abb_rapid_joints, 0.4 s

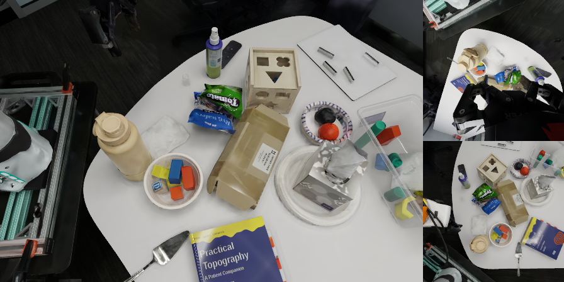R joints 2 -41 26 -156 3 122 39, 333 129 319, 15 -20 -97, 32 94 -14, 88. Camera 479 -322 739, 3 45 -89, 100 -7 0
MoveAbsJ [2.1,-40.7,26.4,-155.5,3.4,122.2,39.5], vmax, fine, tool0;
g_MoveTo 87.6;

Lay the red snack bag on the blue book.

MoveAbsJ [-0.9,-33.6,25.9,-154.7,3.4,128.5,39.5], vmax, fine, tool0;
g_MoveTo 44.0;
